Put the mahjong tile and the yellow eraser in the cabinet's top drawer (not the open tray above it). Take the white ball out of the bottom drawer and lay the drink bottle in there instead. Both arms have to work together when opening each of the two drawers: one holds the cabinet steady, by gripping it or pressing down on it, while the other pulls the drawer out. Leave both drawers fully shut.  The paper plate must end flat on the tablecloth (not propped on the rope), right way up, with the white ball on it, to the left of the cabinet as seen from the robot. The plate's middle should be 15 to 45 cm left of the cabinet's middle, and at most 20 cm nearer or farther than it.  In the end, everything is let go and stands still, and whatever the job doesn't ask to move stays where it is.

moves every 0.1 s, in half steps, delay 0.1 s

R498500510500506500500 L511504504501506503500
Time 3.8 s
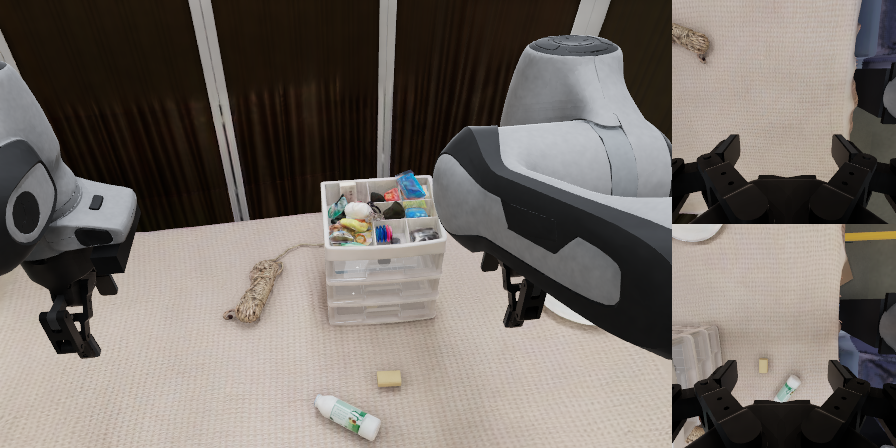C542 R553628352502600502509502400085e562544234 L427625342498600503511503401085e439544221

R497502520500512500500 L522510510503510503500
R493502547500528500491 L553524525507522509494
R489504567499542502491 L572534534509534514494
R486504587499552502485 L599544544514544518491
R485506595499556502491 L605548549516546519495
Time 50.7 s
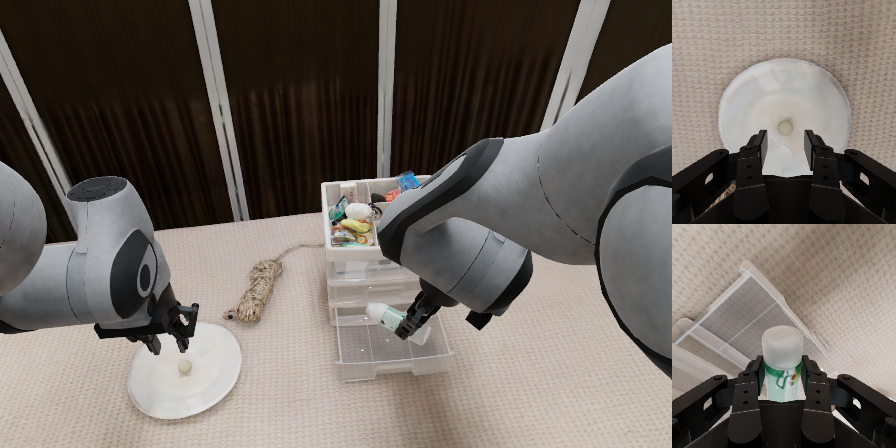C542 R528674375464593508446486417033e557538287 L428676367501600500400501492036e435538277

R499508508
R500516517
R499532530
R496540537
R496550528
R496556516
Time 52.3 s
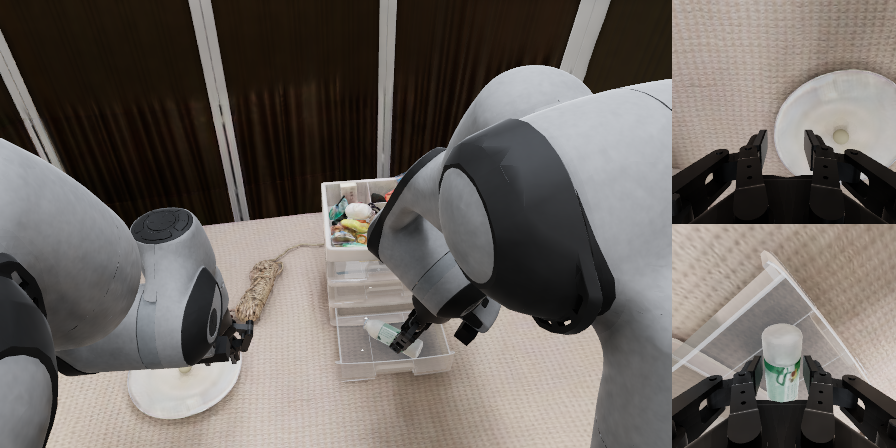C542 R527693382464593508447486417042e544546306 L453678362499599514400500493036e450538270

R500488500 L615508474520498503500
R500476500 L615508474520500503500
R501446498498502499500 L613510475520500503500e559516474
R502428494 L612512477520498503500
R510432495498504495500 L613518484518498503505
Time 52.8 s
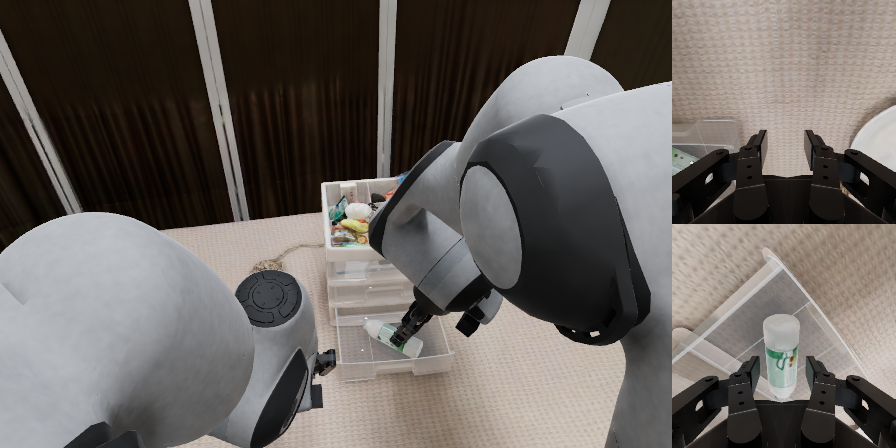C542 R527686382464593508446486417044e548543301 L485680354498595531400501493036e464541263

R519448495495508490500 L616520493520498503505
R558466488491514484500 L616528506520498503500
R587464486492518482500 L612534515520498503500
R618460483491520479500 L596534522516498502500
R623460481492522477500 L583530523515498501500
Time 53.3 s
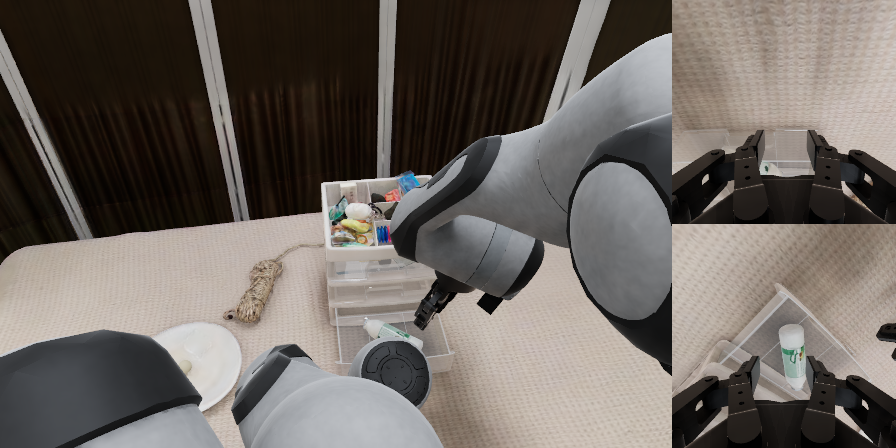C542 R541674381475597507435489425044e558538289 L515687354497588548400500493041e487554254

R620460484490522477500 L549520517508498501500
R620462482490520477500 L530514512506498502500
R608466486491518479500 L509506505
R593468491494516483500
R557482492495510490500
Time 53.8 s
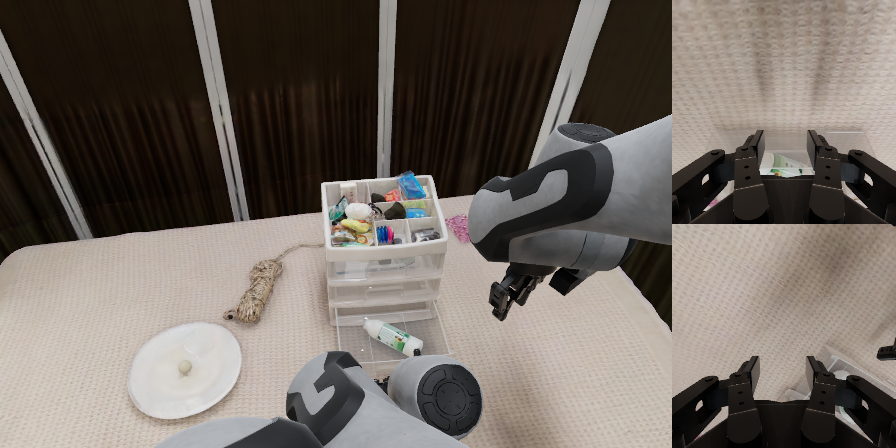C542 R572664377495600502420497439044e567536278 L525690357496585553400500493041e497564250

R536488495497506492500
R511496498
hold
hold
hold
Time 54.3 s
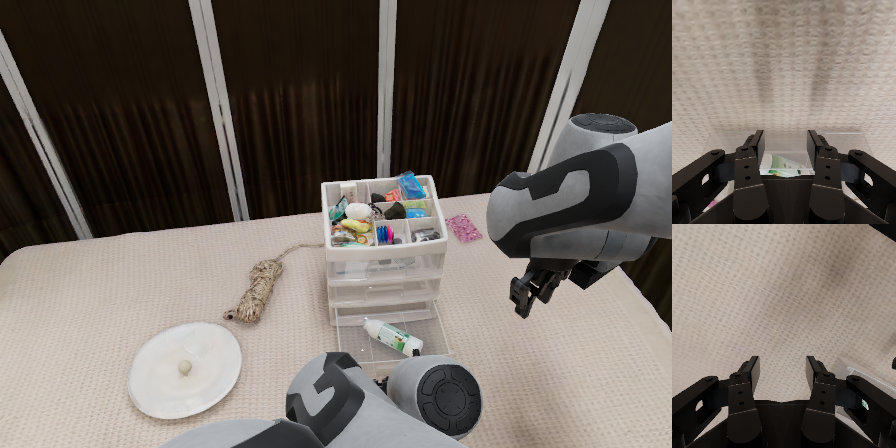C542 R578662376500600500418500443044e568536277 L525691357495585553400499492041e497564251

hold
L499500513
L499500525
L496500550
L495500562
L494500581
L495502590
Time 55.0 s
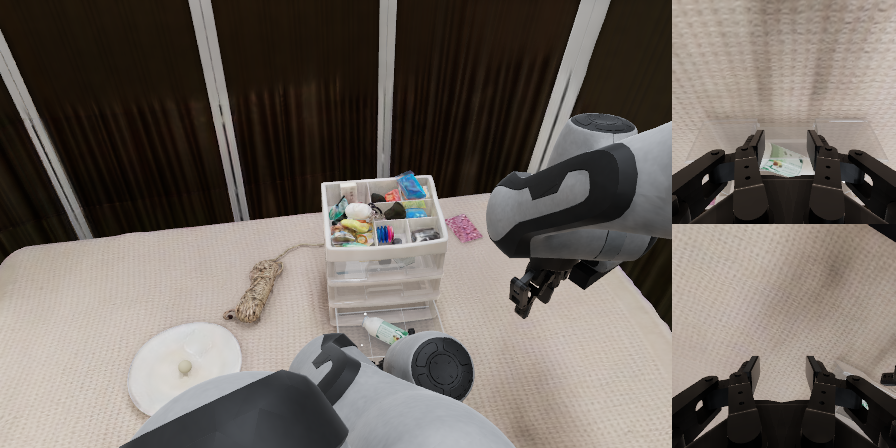C542 R578662376500600500418500443044e568536277 L524690367495585553400499492041e498565259

L496502595
L495502590
L498502566
L499502547
L500502532
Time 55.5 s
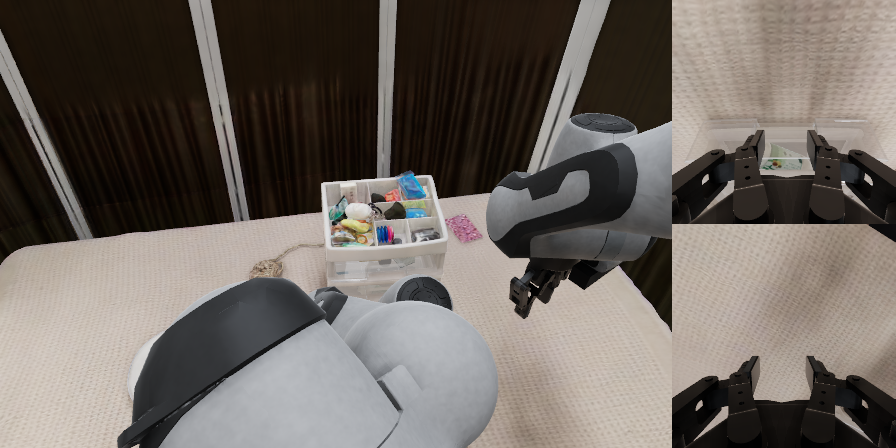C542 R578662376500600500418500443044e568536277 L522690388495585553400499492041e498568275

L500502534
L498500533
L499500530
L501498503
L503496486
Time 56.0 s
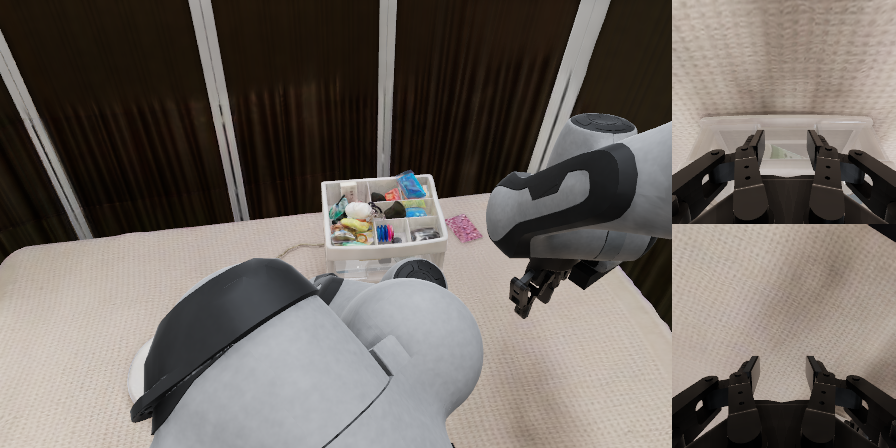C542 R578662376500600500418500443044e568536276 L522691395495585553400499492041e498569279

L503484452
L504472429
L505440414
L503418420
L500414434
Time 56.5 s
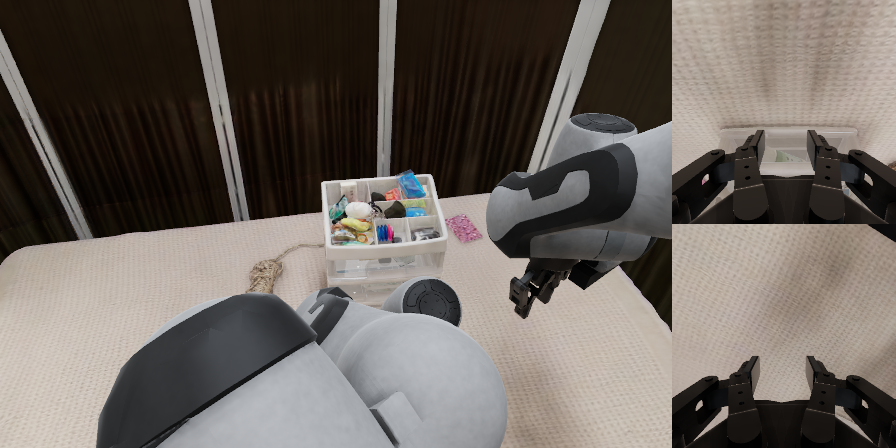C542 R578662376500600500418500443044e568536276 L524683381496584553400499493041e496564267

L499428442
L494454466
L496470477
L495488492
L496496499
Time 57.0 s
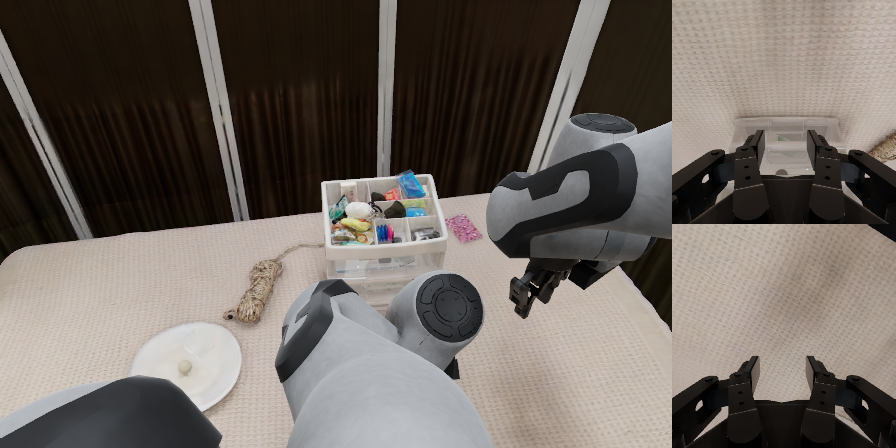C542 R578662376500600500418500443044e568536276 L524669370495585553400499492041e489556252

hold
hold
hold
hold
hold
hold
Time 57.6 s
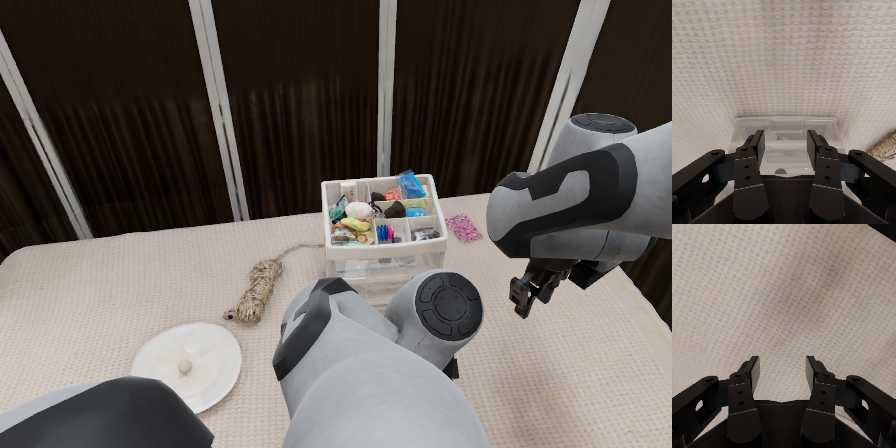C542 R578662376500600500418500443044e568536276 L524669370495585553400499492041e488556251

hold
hold
hold
hold
hold
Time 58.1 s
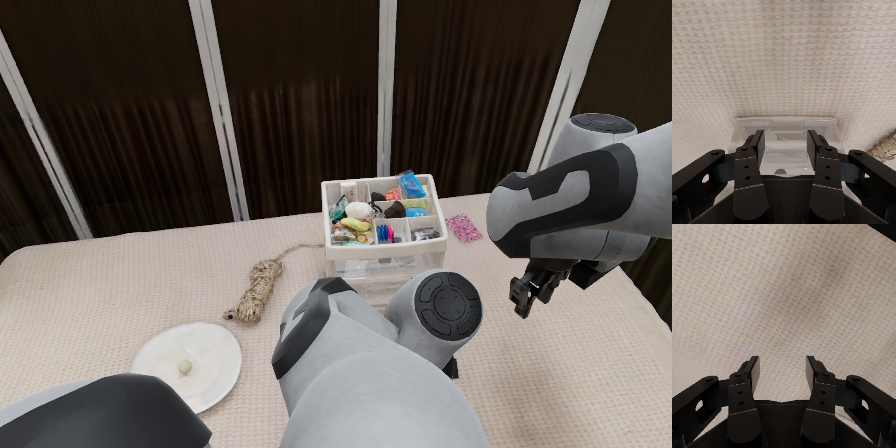C542 R578662376500600500418500443044e568536276 L524669370495585553400499492041e488555252

hold
hold
hold
hold
hold
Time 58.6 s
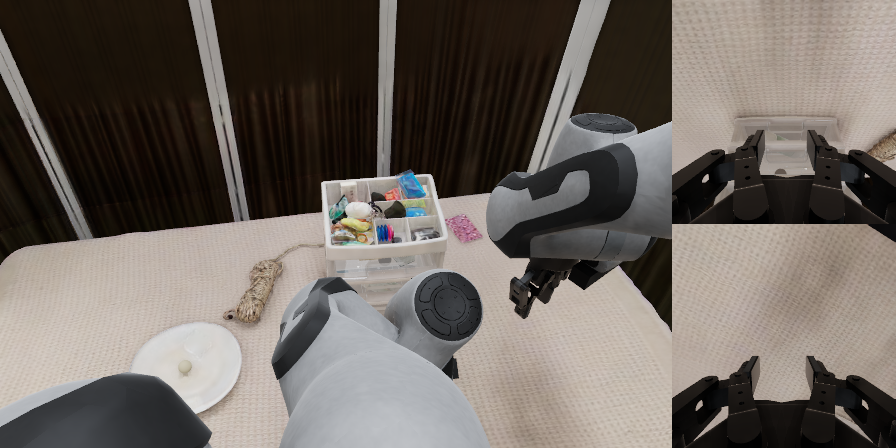C542 R578662376500600500418500443044e568536276 L524669370495585553400499492041e488555252

done
